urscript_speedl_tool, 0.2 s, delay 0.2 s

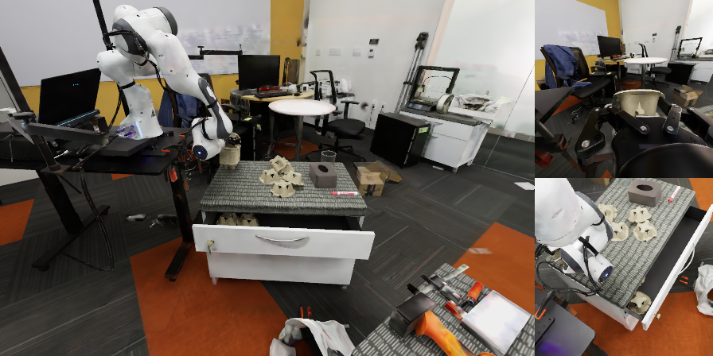R -210 412 1258, 22 11 97, 97 9 -23, 88. Camera 598, 0 47 88, 100 0 0

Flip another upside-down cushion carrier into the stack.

speedl(in_tool([-0.086, 0.011, -0.048, 0.21, 0.00, 0.00]), a=5)
rq_move(0)
